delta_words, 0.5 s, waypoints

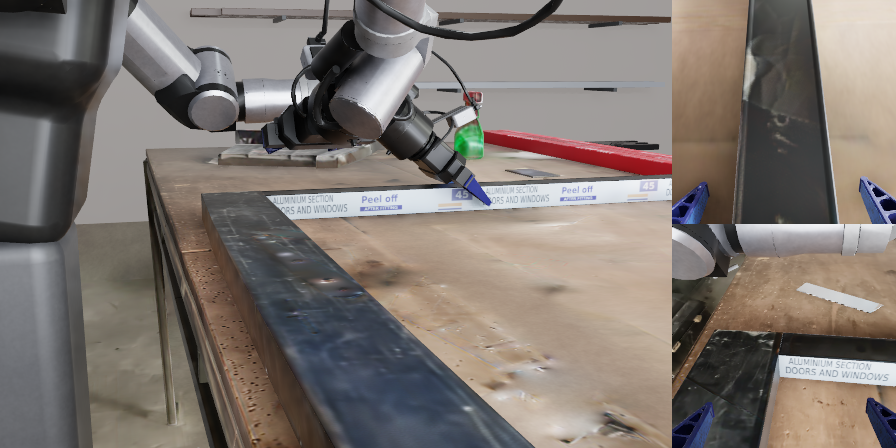R -50 112 1056, -38 29 88, 92 0 39, 91. L 254 227 1305, 76 61 21, 26 1 -97, 89. Camera 249, 0 21 98, 100 0 0

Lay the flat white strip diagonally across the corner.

R right 0 close 1 L left 23 up 44 near 6 open 1
